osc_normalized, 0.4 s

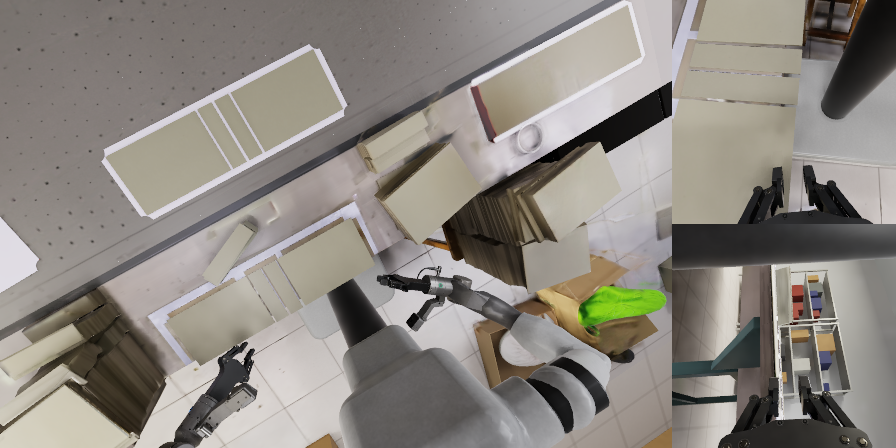R 120 -110 13, 61 79 1, 0 -1 100, 19. L 158 294 49, 13 -63 -76, -98 -18 -2, 20. Camera 522 8 810, -23 -9 -97, -44 -88 19

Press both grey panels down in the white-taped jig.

[-0.001, -0.004, 0.001, 0.000, 0.000, 0.000, 0.45, 0.042, -0.046, 0.061, 0.000, 0.000, 0.000, 0.45]
